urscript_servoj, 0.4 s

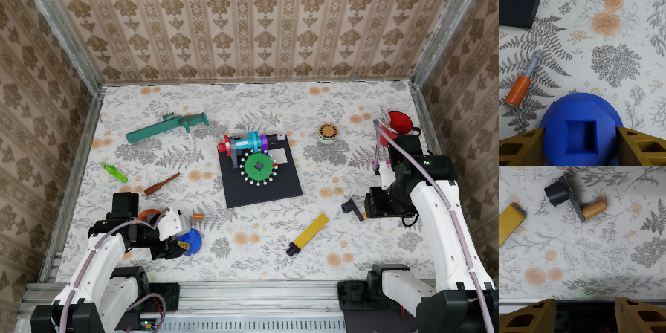R joints -2 62 60 -82 -1 -1, 167 -303 167, 9 1 -100, 2 -100 -1, 39. L joints 0 51 19 -43 43 68, 146 197 58, 21 -67 -71, -95 -32 2, 44. Camera -161 0 965, 50 2 -87, 0 -100 -2
servoj([-0.0393, 1.0850, 1.0439, -1.4292, -0.0166, -0.0192]) # right
rq_move(148) # right
servoj([-0.0048, 0.8820, 0.3250, -0.7549, 0.7486, 1.1895]) # left
rq_move(135) # left

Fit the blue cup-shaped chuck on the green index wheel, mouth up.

servoj([0.0639, 0.9876, 1.0179, -1.1991, -0.0811, -0.0176]) # right
rq_move(50) # right
servoj([-0.0390, 0.9046, 0.5409, -0.8926, 0.8104, 0.8644]) # left
rq_move(255) # left
